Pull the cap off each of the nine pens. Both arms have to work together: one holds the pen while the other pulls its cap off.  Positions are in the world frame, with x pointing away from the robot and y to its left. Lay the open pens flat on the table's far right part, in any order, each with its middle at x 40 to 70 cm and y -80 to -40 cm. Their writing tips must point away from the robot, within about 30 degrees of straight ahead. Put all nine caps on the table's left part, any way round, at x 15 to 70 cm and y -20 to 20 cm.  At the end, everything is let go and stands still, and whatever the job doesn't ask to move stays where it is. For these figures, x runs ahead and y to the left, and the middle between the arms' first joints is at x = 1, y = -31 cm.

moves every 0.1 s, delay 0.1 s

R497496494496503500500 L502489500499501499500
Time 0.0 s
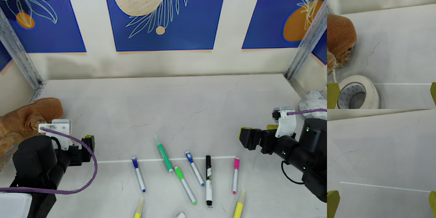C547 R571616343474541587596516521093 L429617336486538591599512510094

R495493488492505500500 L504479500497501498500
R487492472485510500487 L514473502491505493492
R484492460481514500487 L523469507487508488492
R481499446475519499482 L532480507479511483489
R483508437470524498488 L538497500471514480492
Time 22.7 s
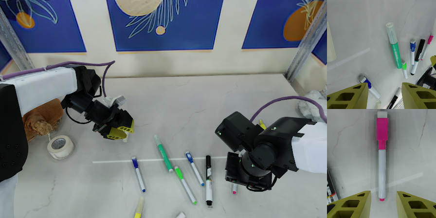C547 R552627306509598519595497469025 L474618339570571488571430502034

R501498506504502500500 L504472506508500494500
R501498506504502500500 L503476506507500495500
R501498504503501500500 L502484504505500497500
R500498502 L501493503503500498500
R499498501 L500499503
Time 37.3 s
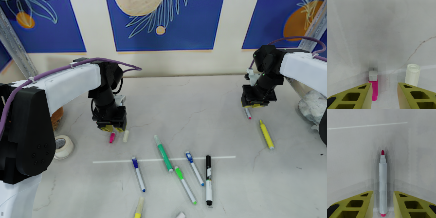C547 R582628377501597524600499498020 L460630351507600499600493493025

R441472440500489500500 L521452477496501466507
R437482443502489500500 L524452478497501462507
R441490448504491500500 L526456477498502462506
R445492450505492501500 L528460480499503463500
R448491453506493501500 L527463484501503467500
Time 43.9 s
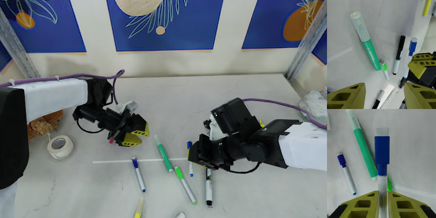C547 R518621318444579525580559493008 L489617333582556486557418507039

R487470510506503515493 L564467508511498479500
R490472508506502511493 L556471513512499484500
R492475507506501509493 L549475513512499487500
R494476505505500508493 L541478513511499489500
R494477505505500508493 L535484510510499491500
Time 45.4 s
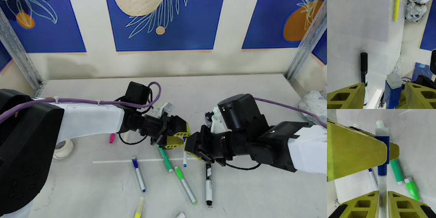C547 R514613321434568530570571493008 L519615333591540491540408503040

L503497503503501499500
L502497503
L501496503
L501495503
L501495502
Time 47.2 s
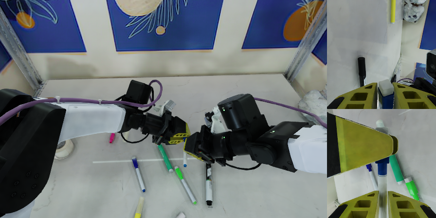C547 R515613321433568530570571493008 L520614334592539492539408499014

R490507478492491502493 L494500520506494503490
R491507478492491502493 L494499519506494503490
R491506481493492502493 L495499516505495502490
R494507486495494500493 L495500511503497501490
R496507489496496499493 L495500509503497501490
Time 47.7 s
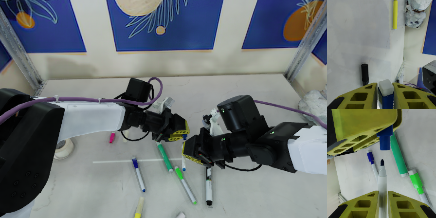C547 R513613318430567524568573493008 L519614337591542497542409497014

R498508491497497499493 L496499507502498500490
R499507495498498499493 L497500505
R501506498 L499499502
R501505499
R501504500
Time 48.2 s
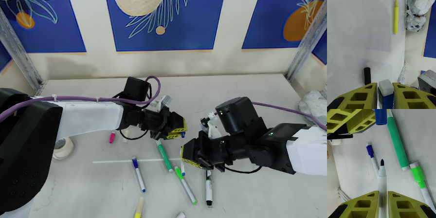C547 R512614315429568520568573494008 L518614339591542500542409496014

R500503501
R500502501
hold
hold
hold
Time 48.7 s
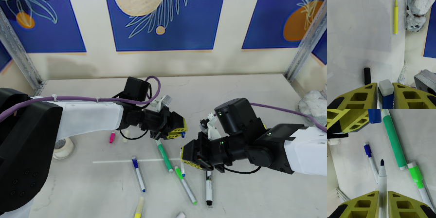C547 R512615315430568519569572494008 L518614339591542500542409496014

hold
R517499503501501495493 L484501499500500506490
R533500506501501490493 L468501499500500511490
R550501522501501484493 L446505498499500522490
R561497541503501480493 L431507494499500530490
R560493560505500478493 L427507486498501537490
R559500565505498475493 L427507478497503541490
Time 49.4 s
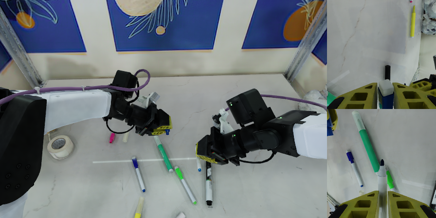C547 R523617319438576518576564492008 L506617343584555503555416495014

R559509560502498473493 L429506473496504542490
R561511557500498472493 L428504472496504543490
R563508557500498472493 L425504473496503544490
R564506559500498472493 L423503474496502544490
R565506558499499472493 L426505476497501543490
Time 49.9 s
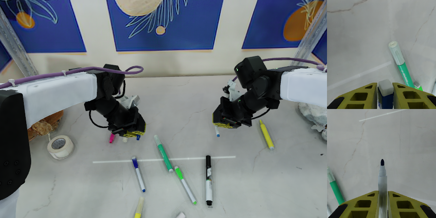C547 R544619351462590523592540496008 L480624341546589502589455493014

R566507557499499471493 L430506478497501541490
R563512550498500472493 L443513480497501534490
R561516544497500473493 L455520480497500527490
R549525528496500477493 L468524478495500519490
R539533515496501481493 L478523481496500514490
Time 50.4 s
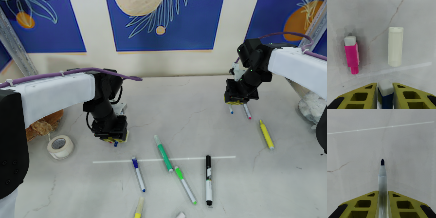C547 R563623378487595528599514498008 L462630339509600502599491492014

R527531501495501486493 L486516487497500509490
R519525500497501490493 L490513488497500507490
R515516501499502493493 L491511486496500505490
R513511501500502494493 L492510484494500505490
R512509503501502495493 L492509483494500505490
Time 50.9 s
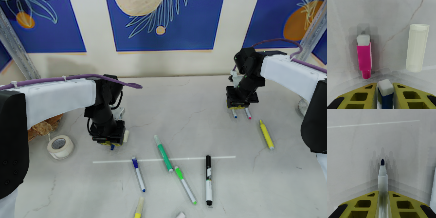C547 R568633379497597523600504499008 L459633339504600504600496492014

R511506504501502495493 L492509483494500505490
R511504504501502496493 L492509483494500505490
R511503504501502496493 L493507485494499504490
R511503504501502496493 L495504489496499503490
R510503504501502496493 L496502491496499502490
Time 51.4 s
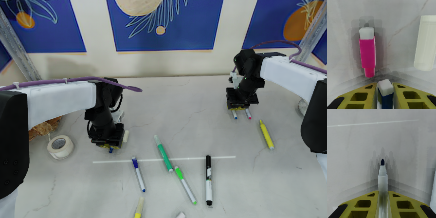C547 R569633379498597523600502499008 L458635337501600502600499492014

R508503503501502497493 L497502491496499502490
R505502502 L498501493497499501490
R502500502 L499501495
L499500497
L500500498
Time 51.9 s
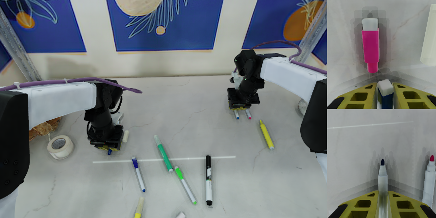C547 R571634380501597524600499498008 L457636336500600499600500492014

hold
hold
hold
R499500500500500501514 L501500500500500500514
R499500500500500501513 L501500500500500500512
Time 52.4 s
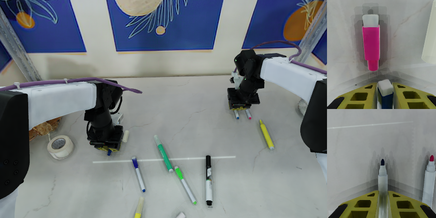C547 R571634380502597524600499498008 L457636335499600499600500493014

R499500500500500501510 L500500500500500500510
hold
hold
hold
R499487500 L500489500
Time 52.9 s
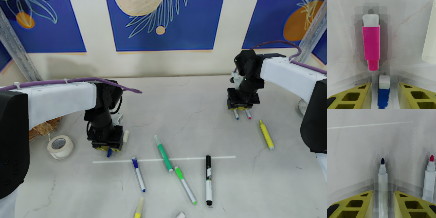C547 R571634380502597524600499498020 L457636335499600499600500493025

R499475500 L500477500
R492459487500501500500 L506460503500500493500
R485449472 L512444509501500486500
R474456446498502500500 L521442513502500475500
R463456429500503500500 L527446510501500466500
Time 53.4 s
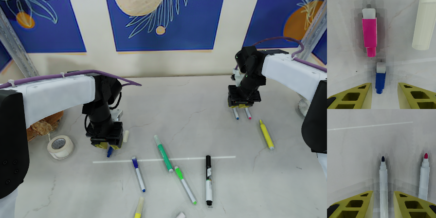C547 R570631377502597523600499496020 L458629335504600495600496494025

R455460425503503500504 L530455507500501461506
R453465435508504501500 L535458507500502458506
R457474440510506501505 L538459510502503458506
R461479439509507500500 L539462511503503459500
R461480439509508500500 L535467511503503463500
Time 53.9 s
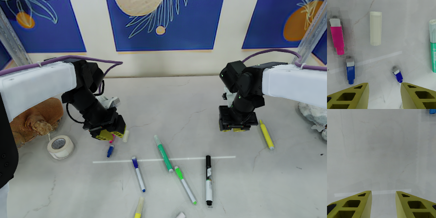C547 R554625344503599516600498497025 L465619337542590492591458499032

R460479439509508501500 L531473510502503466500
R463481440508508501500 L525476511503503472500
R467483441507509501500 L521476511504502476500
R474489449507509501505 L515477511506502482500
R479494456506509501505 L511479510507502486500
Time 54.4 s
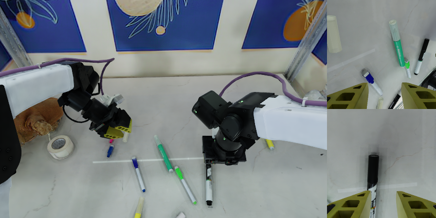C547 R537624316504598519600497495026 L473616338566574489575434501033

R490501474506508501500 L508482511507502490500
R497505489506508501500 L507483511507501491500
R502501499506506501500 L506484510506501492500
R503495502506504501500 L506485510506501493500
R503492503505503501500 L504487510506501494500
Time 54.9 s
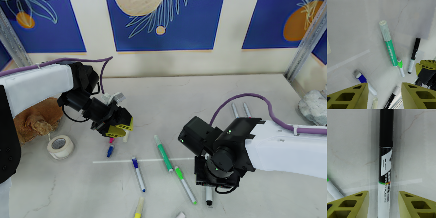C547 R532628307505598520599498489030 L474614338570570490571429500033

R505492501504502500500 L503491507504501496500
R505491500504501499500 L502496504503501497500
R505492499503501499500 L501499502
R505491500503501499500
R503491500
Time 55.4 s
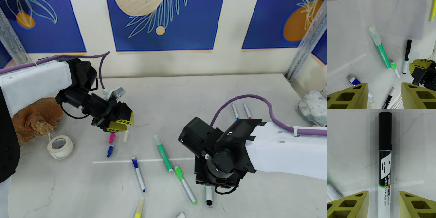C547 R532628307505597522599498487030 L475610340574567492567426496033

R502493499 L499502501
R502497498 L499502501
R501501498 L500502500
R501501497
R501501497
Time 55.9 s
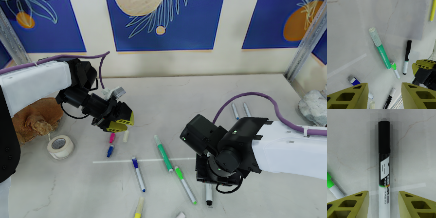C547 R532626308504597526599500486030 L475611341574567493567426496033

R501501497
R501501498 L500501498
R501501498 L500501498
R501501498 L500501498
R501501498 L500501498
L500501498
L500501498
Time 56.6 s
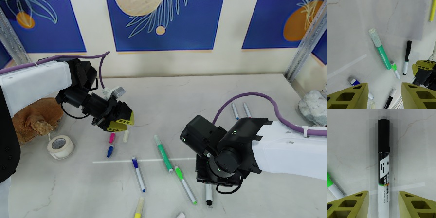C547 R533626308504597525599499486030 L475611341574567493567426495033

L500501499
hold
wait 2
R499510500
R498520500
R497525500
